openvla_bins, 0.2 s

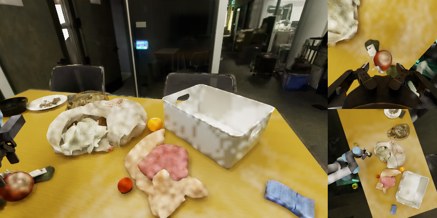R -458 187 478, 3 88 47, 35 43 -83, 85. Camera 470, -3 -88 -48

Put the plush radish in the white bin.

128 134 131 128 128 128 255
